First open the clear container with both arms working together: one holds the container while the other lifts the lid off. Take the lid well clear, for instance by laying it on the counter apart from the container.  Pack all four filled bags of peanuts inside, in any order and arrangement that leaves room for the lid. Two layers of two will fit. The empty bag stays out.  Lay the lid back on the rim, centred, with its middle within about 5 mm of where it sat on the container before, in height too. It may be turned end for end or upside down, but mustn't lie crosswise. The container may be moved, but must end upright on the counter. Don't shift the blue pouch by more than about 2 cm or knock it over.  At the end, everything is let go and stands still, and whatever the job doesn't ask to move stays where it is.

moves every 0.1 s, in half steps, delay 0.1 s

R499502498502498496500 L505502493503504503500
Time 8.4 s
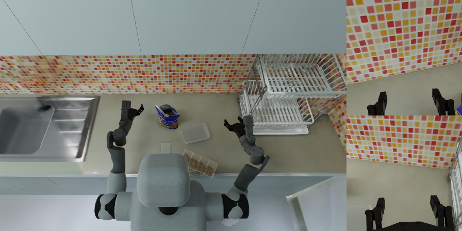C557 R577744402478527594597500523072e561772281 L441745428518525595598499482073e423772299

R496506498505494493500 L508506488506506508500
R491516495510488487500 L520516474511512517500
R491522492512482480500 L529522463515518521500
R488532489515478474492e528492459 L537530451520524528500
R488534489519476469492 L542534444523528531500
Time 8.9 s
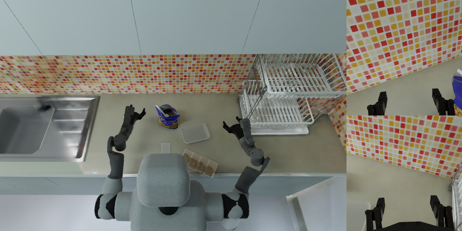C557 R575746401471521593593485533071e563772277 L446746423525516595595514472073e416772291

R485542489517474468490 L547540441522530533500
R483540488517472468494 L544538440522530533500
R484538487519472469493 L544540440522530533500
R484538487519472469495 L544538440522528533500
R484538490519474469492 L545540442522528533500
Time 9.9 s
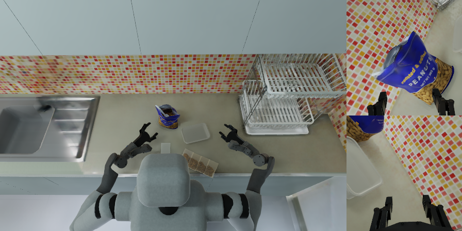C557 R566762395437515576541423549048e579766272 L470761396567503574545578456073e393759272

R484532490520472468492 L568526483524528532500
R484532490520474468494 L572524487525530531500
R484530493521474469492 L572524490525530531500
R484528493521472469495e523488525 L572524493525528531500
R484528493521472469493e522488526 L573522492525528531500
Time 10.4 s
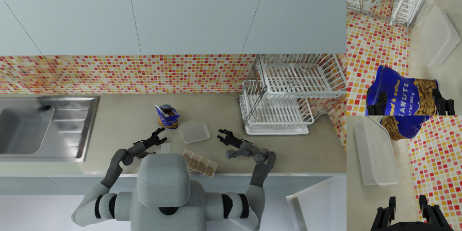C557 R562770392425522562504408538037e585763277 L487768391582510556509595470073e392760283

R484530490520472468495 L575522490525530531500
R485524491518476472494 L566518492522526526500
R488520492515480477500 L557516494519522523500
R490522488509484482500e566446495 L540510495514516517500
R494520489503490487500 L526506497508510509500
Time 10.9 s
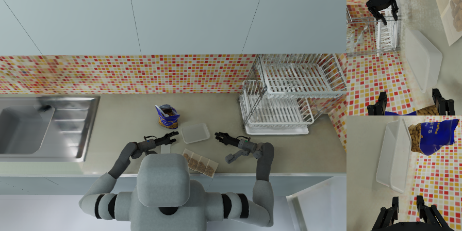C557 R558775390420531551475405519029e596756280 L503774389589522540480597491073e396761296

R498510494501494494500 L512504498504504505500
Re508492501 L506502498
hold
hold
hold
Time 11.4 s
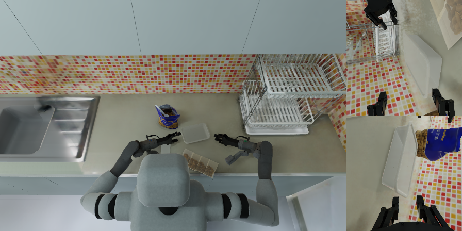C557 R557777389419534548471406517029e600752280 L505774389589524538477597494073e397761298

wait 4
R495506504503500503500 L504504502
R491512505 L508506504
R482522507505500509500 L515512509
R479524509507500512500 L516516510
R484522506503500510500 L514514507
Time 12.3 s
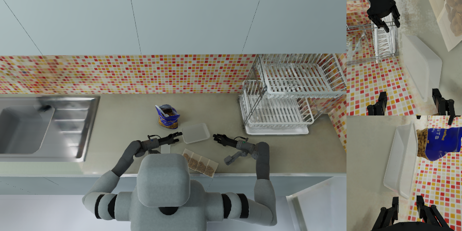C557 R556780390418531549473405515029e599754281 L507775389589524538476597494073e399762299

R487514506502500506500e507494505 L514512507
R486510509e515488506 L514512507
R488512505500500503500 L512510508
R491506505 L508508506
R491504505e519482505 L505506503
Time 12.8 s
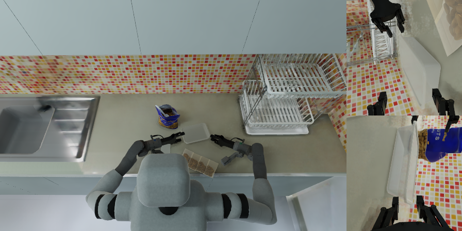C557 R553784392417525550478403513029e598754283 L511779391589524537476597494073e402764301

R488500507e528472508 L505506503
R488506502 L505506503
R490502500 L503504503
R493498504e519480508
R491498505e523474509
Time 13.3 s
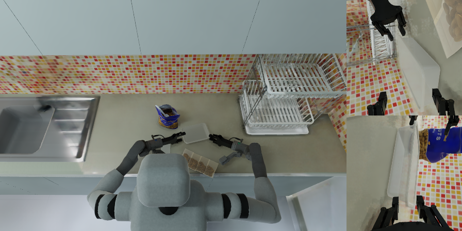C557 R551785393417525550479403513029e601751284 L512780392589524538476597494073e404764302

R494502499502498499472
R496498498500498500472
R500498500500500500484
R500500500500500500495
R497500500500500500495
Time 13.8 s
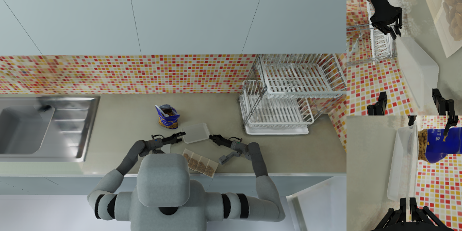C557 R550785394417524550479403512006e604748285 L512780392589524538476597494073e404764302

R499500498500500500495
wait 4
L511500504
L519502508
L525502508
Re518478509 L524502507
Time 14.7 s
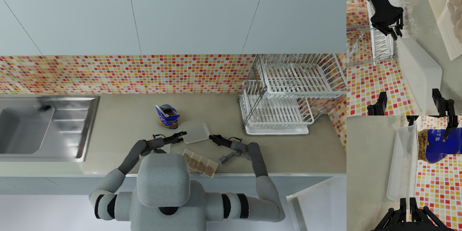C557 R550785394417524550479403512006e605747285 L515780393590524538477597494073e405765303

R498494501503500503495e520476509 L514500504
R496490498504498505495 L509500498
R493484498506498511495 L506498498
R494478499507498515495 L507498496
R493476501507498518496e505492509 L509498495
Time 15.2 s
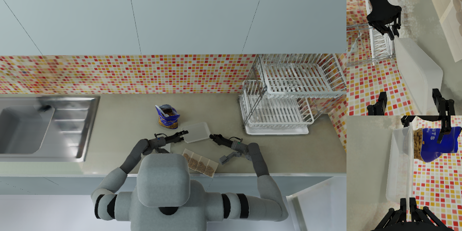C557 R550782394416519551483402509006e606745285 L516780394589524538476597494073e407765305

R493474501508500516496e508490509 L509500495
R494476499509500514496 L511500494
R494474499508500516496 L512500493
R493478501507500515496 L511500494
R493482501506498511496e505492509 L511500494
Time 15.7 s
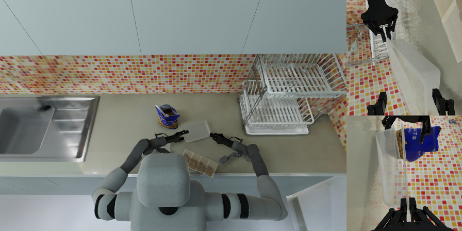C557 R550777394415504552496400502005e606745286 L517780395589524539476597494073e408765305

R494488499504498507496e510486510 L500500490
R496494498 L490498488
R496496498 L476496486
R500494500 L468496490500502497500
R501496502 L473500496
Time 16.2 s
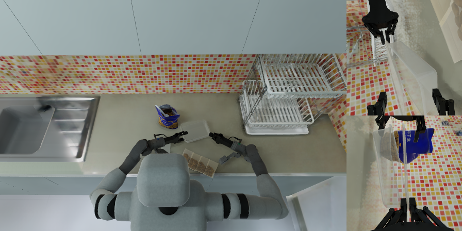C557 R549776394414500551500400500005e607744288 L515779393590524537477597494073e406765304

R501496502e512484505 L482498497501500494485
R503496503e512482505 L483490496502500490485
R502500499 L481494495502500490476
L482496497502498490484
L489500499501498494490
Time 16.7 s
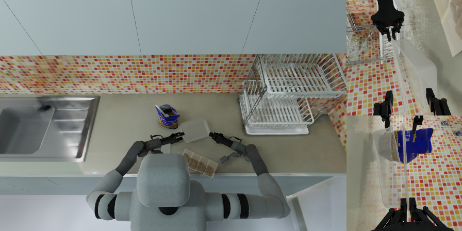C557 R549775394414500551500400500005e608743288 L511777391592516537484599496050e403764301

L489500499501500494483
L487494497502500490485
L487500500502498493490
Re509488505 L489502499501500494489
Re509486505 L489498499501500494491
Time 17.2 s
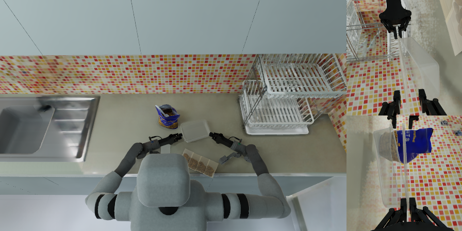C557 R549775394414499551500400500005e608742288 L509776391592509537491600498028e402764299

L490500500500498497494
L494502499
L496502501
L497500503
L497500503
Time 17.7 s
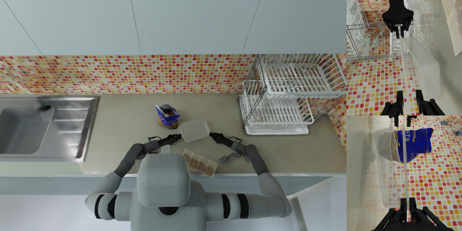C557 R549775394414500551500400500005e609741289 L508776390592507538494600498021e402764298

L497500503
hold
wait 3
L508502501
L517502502
L523502499
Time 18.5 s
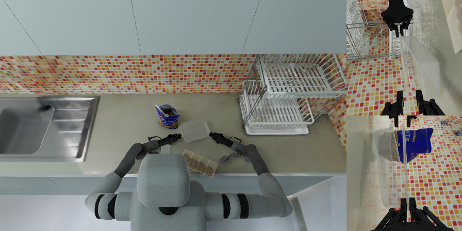C557 R549775394414500551500400500005e609741289 L508776391592507538493600498021e402764298

L520500499
L517500502
L517500504
L519500505
L513500503
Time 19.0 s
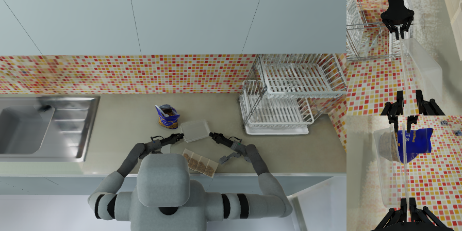C557 R549775394414500551500400500005e609741289 L512776392592507538493600498021e405765300

L507500499
L504502499
L504502499500502500480
L504500499500502500480
L504500499500500500490
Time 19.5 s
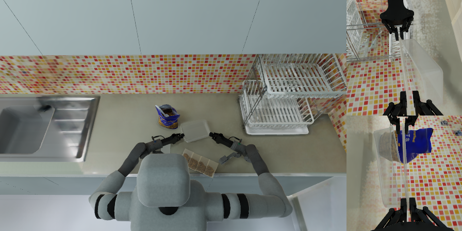C557 R549775394414500551500400500005e609741289 L513776392592507538493600498008e406766301

L503502497
hold
hold
hold
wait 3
R500504500499500498514
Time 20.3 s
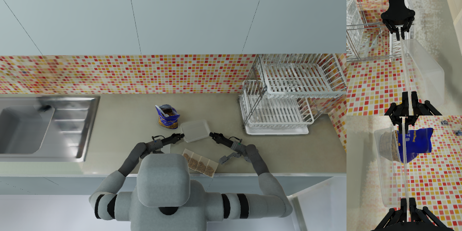C557 R549775394414500551500400500005e609740289 L513776392592507538493600498005e406766301

R502506499496500495512
R503508497498500494520 L500498500502502496496
R506512498496500493513 L497492503502500493496
R507516496496500493520 L492488499502498490496
R506516495496500493514 L486484493503500487496
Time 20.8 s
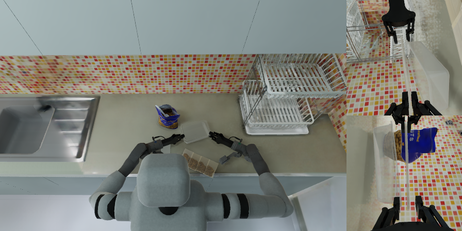C557 R549776394414504551496400502028e610740289 L514776391593504537496600499005e405766300

R505516496495500494518 L477488488502500493496
R505514496495500494512 L470490486
R505512496496500495514 L465488477
R505512496498500494509 L460488471
R511508491494500489505e516472497 L448488455
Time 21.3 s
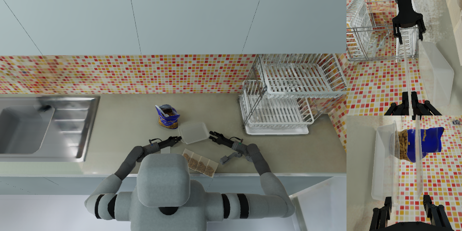C557 R550778394415509551492400504052e611737288 L508774386593501537499600499005e400764295

R517502489492500484500 L437488443
R523498484488498473500 L434490435
R524494483483498467500 L433490431
R515488490482498463500 L427490443
R500484497484496464500 L423492454
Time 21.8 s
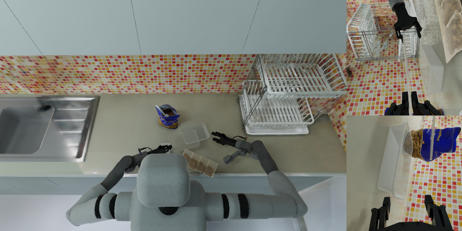C557 R555778391418532549472405516055e617726287 L493771371593500537500600500005e386754282

R493480501485496466500 L413496479
R495482504486498465500 L407500497
R494480505485496463500 L401500512
R494478505484496464500 L399500513
R491476508486498467500 L399500513
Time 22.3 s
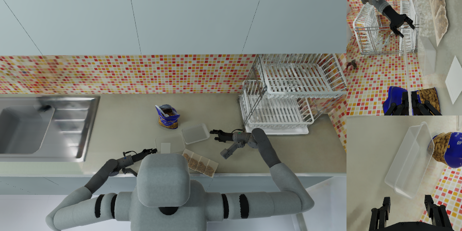C557 R554775391433564539443423529055e619719291 L472771367593500537500600500005e375740277

R491478508486498467500 L399500513
R491478508485496466500 L401500512
R490474510488496466500 L402500513
R478480502487498469500 L426498511
R470486491486498470500 L448498509
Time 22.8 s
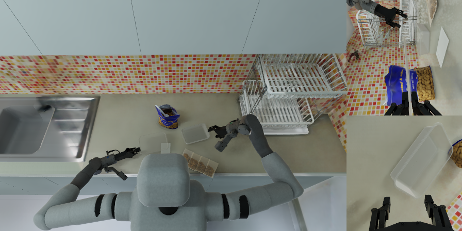C557 R552770392456586526422449538055e615722303 L448771369593500537500600500005e370729278

R442504467488496473500 L473496504
R420516450491498476500e488464551 L488496505
R411526436488496476505e489438559 L497494503
R417524436490496475505 L497494503
R415522435490496475506 L497492503
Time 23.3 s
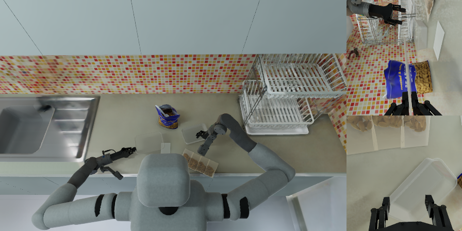C557 R535773381477596515414472542058e609716319 L444772369593501538500600499005e369728278

R414524433490496475500e440426591 L497492503
R418524438491496474500 L497494503
R418524438490496475500
R435520450491496479500
R456516469494498484500e426460548
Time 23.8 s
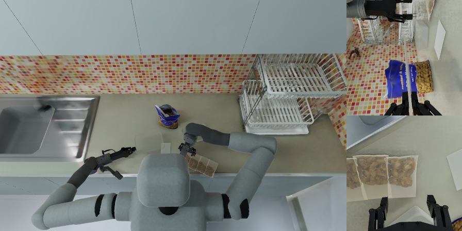C557 R512779363496600505409494542062e593702339 L444771369593500538500600500005e369728278

R481508487498500491500
hold
R505502503
R504504502
R504504502
hold
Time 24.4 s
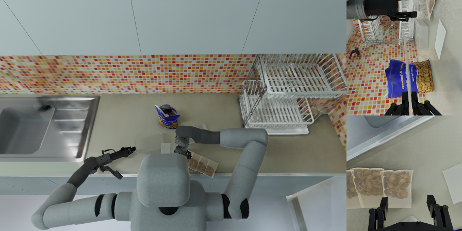C557 R508781360501600503409500541062e584698345 L443771369593500538500600500005e369728278

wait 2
R497534500500504500500
R495568497500508500500
R498560491
R499534493e484482508
R481514508e466466515
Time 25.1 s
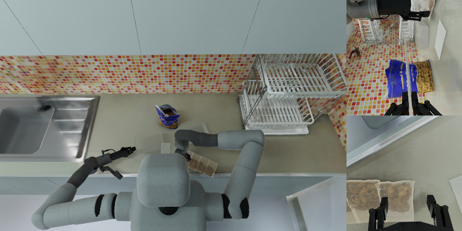C557 R508791360501600503410500545062e582701346 L443771369593500538500600500005e369728278

R469502523
R474488516
R490478503
R516484492e508454494
R537494482e521450485
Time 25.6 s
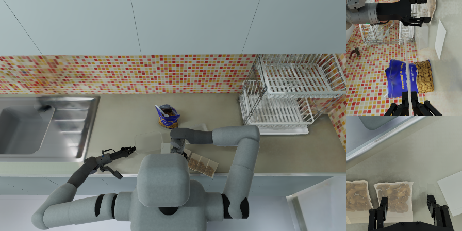C557 R504790362501600503411500545063e577697348 L443771369593500538500600500005e369728278

R532508492
R509520498
R499520498
R500516497e485484504
R499508498500500500474e484476503
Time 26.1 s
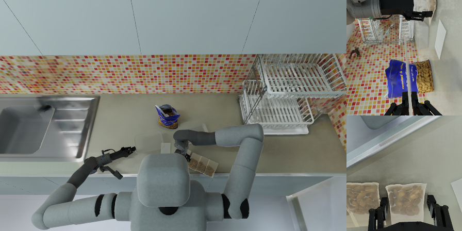C557 R508792360501600503411500545063e578692347 L443771369593500538500600500005e369728278

R503502503502500499474
R501500502500500500483
R500500500500500500492
R500500500500500500492
R500500500500500500492
R500488503
R501474504500496500490
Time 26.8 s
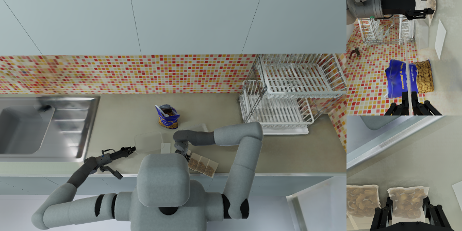C557 R508793360501600503411500545045e577689348 L443771369593500538500600500005e369728278

R507448521503486503490
R512428534505476506490
R522442555508472506490e528452474
R526464564508468506490e523464478
R533482569509466505490
